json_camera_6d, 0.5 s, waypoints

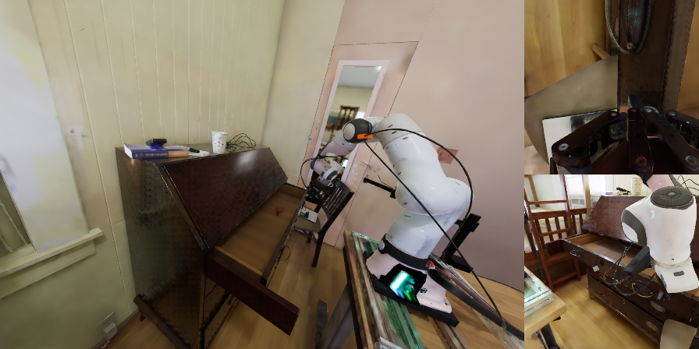R 368 187 1175, -48 76 43, -76 -61 22, 0. Camera 438, 16 -93 -32
{"arm": {"position": [0.368, 0.187, 1.175], "rotation": [-0.426, 0.219, -0.878, -0.764, -0.606, 0.220], "gripper": 0.000}}

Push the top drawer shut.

{"arm": {"position": [0.334, 0.177, 1.187], "rotation": [-0.426, 0.218, -0.878, -0.767, -0.601, 0.223], "gripper": 0.000}}
